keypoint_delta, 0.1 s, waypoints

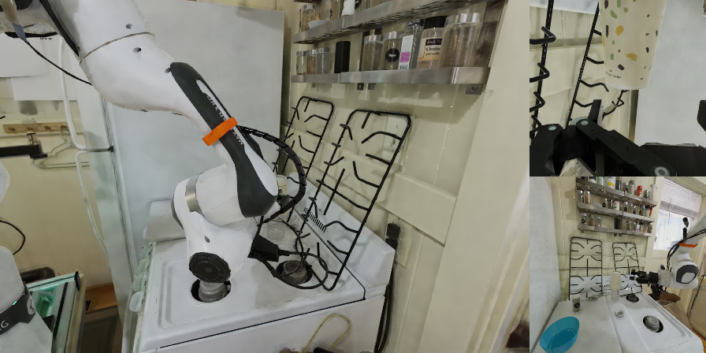R 5 284 685, 26 1 97, -97 3 26, 87. Camera 508, 1 34 94, 100 -2 0

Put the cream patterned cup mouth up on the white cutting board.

R506541518522467478519460501
